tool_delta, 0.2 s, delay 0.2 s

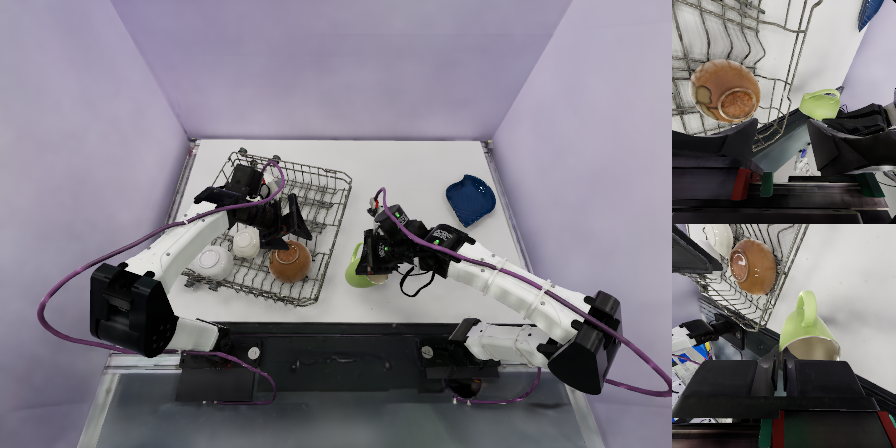R 62 689 282, -53 80 29, 85 49 22, 6. L -103 695 365, 62 77 18, 77 -63 3, 85. Camera 857, 0 86 51, 100 0 0

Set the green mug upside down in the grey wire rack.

R560487455549512510494 L513563486449502498507
